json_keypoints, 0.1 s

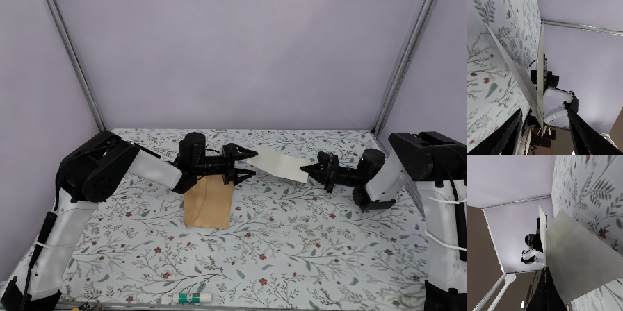R 422 -207 84, 23 97 2, -15 5 -99, 1. L 414 -44 115, 17 -98 -9, 15 -6 99, 63. Camera -175 -7 646, 76 2 -65, 2 -100 -2
{"right": {"points": [393.8, -323.9, 81.9, 423.4, -207.8, 94.0, 420.4, -206.8, 73.8]}, "left": {"points": [393.5, 73.7, 125.0, 420.3, -46.6, 155.7, 407.5, -41.7, 73.7]}}

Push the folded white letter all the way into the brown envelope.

{"right": {"points": [394.4, -324.1, 84.5, 423.9, -208.0, 96.8, 421.1, -207.0, 77.0]}, "left": {"points": [396.4, 62.9, 106.4, 427.9, -56.6, 135.5, 413.5, -51.5, 54.0]}}
